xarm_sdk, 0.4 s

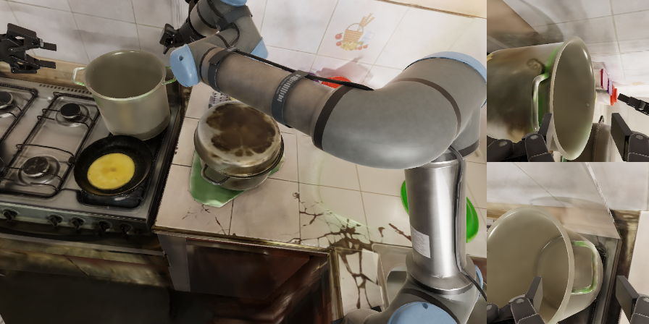R 823 -74 218, 45 35 -82, -8 -90 -43, 70. L 873 262 199, 12 -92 -36, -3 -37 93, 56. Camera 80 3 751, 52 -26 -81, -27 -95 13
right.set_servo_cartesian([823.3, -74.4, 218.3, -152.6, -22.3, -16.0])
right.set_gripper_position(677)
left.set_servo_cartesian([873.5, 262.1, 198.5, 111.3, -4.0, 5.7])
left.set_gripper_position(540)

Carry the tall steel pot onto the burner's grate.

finish()
